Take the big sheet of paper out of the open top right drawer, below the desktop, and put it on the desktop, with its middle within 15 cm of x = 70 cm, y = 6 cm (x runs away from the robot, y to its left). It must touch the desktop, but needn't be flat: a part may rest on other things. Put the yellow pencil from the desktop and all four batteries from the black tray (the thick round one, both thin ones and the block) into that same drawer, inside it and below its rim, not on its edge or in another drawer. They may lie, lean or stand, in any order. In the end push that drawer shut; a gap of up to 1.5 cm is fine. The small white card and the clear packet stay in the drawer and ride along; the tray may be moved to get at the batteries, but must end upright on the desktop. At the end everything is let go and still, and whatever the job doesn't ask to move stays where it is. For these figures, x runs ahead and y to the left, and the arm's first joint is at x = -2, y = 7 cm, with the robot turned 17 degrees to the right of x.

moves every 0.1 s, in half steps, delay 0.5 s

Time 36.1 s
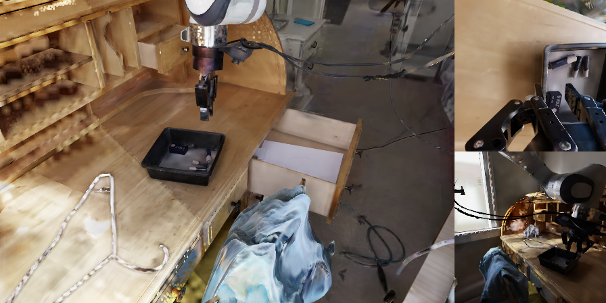C537 R486610430495598479481479404034e579499379

R491512511507506496500
R491510511507506496500
R492510510507506496500
R493510507507504496500
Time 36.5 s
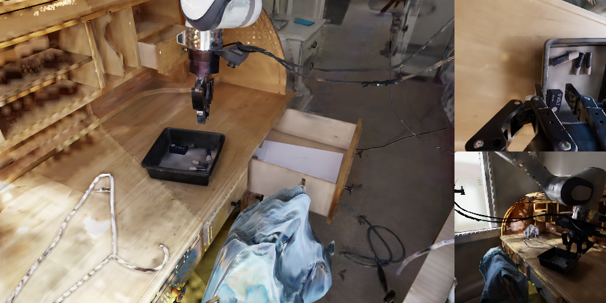C537 R484612430495598480481479404034e578501379

R493508504
R495506503
R498502504
hold
